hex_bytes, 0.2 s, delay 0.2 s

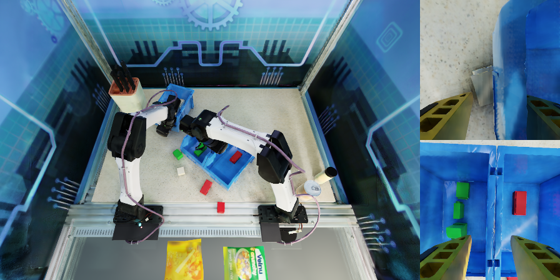R 30 709 390, 28 91 31, 76 -1 -65, 51. L -240 823 547, -29 92 26, 38 -13 92, 51. Camera 847, 0 87 50, 100 0 0

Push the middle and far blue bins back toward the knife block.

7968048657FE92680777482A8217938008008007A3
